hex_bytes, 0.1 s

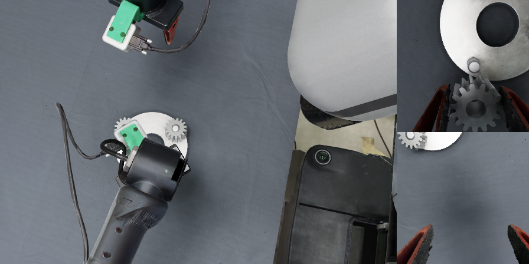R -78 661 411, -1 100 -4, -87 0 49, 64. L -79 770 180, -12 97 20, 85 0 52, 42. Camera 831, 0 95 32, 100 0 0

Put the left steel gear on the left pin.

8008008008008008004B081980380E800800800AC5
